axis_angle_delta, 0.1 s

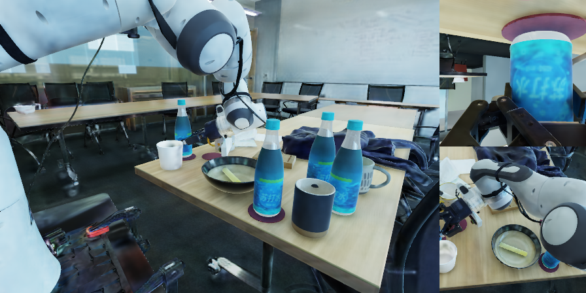R 530 407 68, -59 71 -38, -77 -64 0, 65. Camera 91 -380 325, 60 74 -30, 78 -62 0

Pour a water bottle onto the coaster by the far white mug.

position: 0.1 -0.3 -0.2; rotation: -0.93 -0.29 0.23 0.3; gripper: 2.5
